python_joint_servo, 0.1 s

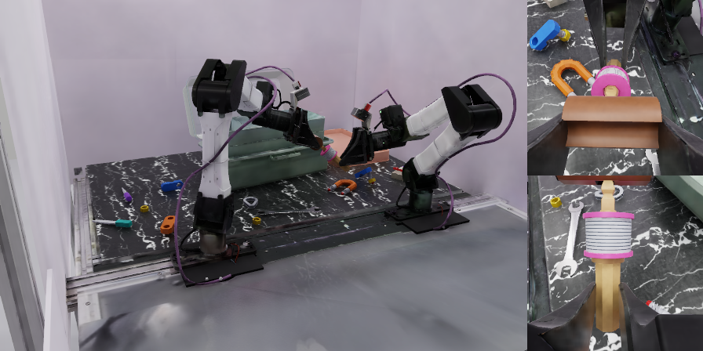R joints -3 49 13 3 -75 -23, 182 -153 122, 27 95 -16, 94 -29 -15, 20. L joints -41 97 66 -4 63 22, 214 -72 181, -30 -92 -26, -95 27 16, 68. Camera -919 553 583, 86 -35 -37, -38 -93 0
right.servo_j([-0.047, 0.848, 0.229, 0.052, -1.303, -0.395])
right.gripper.move(0.020)
left.servo_j([-0.711, 1.692, 1.145, -0.062, 1.099, 0.392])
left.gripper.move(0.068)

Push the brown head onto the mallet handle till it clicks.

right.gripper.move(0.000)
left.servo_j([-0.714, 1.694, 1.151, -0.040, 1.092, 0.367])
left.gripper.move(0.026)
